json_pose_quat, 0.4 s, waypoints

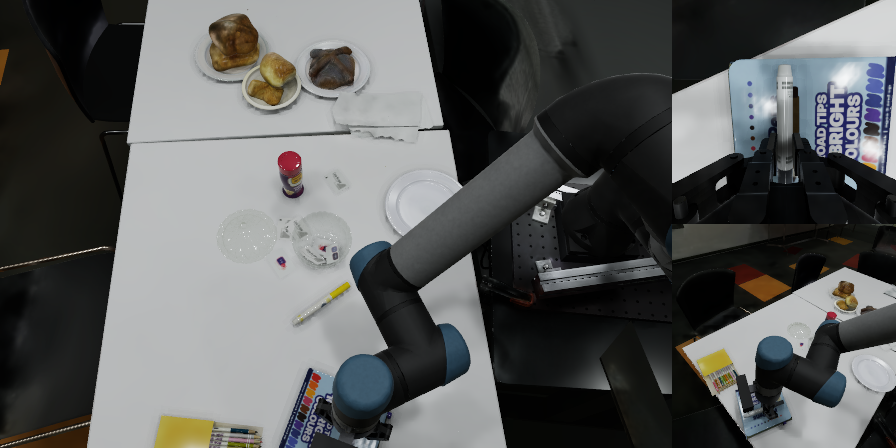R 484 426 54, 2 7 -100, 96 -28 0, 13. Camera 505 546 1060, 3 -46 -89, -100 -7 0
{"arm": {"position": [0.484, 0.426, 0.054], "rotation": [0.022, -0.800, -0.599, -0.030], "gripper": 0.013}}

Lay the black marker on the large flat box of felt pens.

{"arm": {"position": [0.484, 0.425, 0.042], "rotation": [0.021, -0.805, -0.593, -0.031], "gripper": 0.000}}
